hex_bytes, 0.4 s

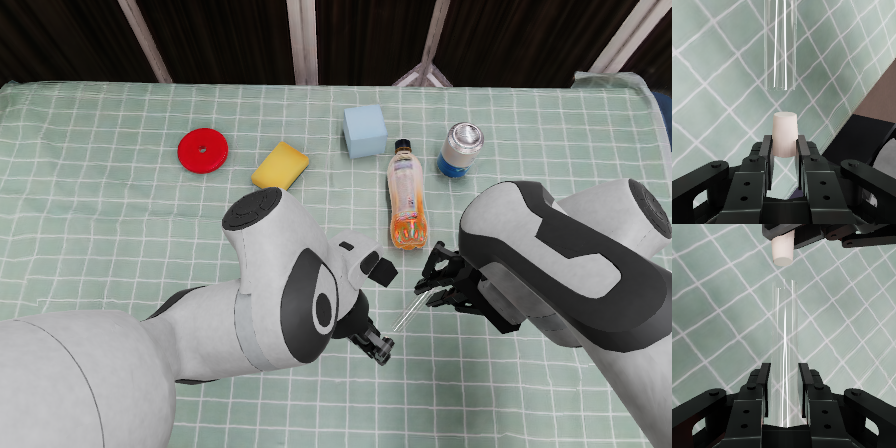R 152 720 165, -50 86 -6, -70 -36 62, 19. L 65 723 80, 44 83 -34, 63 -56 -54, 15. Camera 843, 1 93 36, 100 -1 0

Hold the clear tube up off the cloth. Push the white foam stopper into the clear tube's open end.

80C8097FB7F67F97F5FFD8388087FD7E87F6826FF6
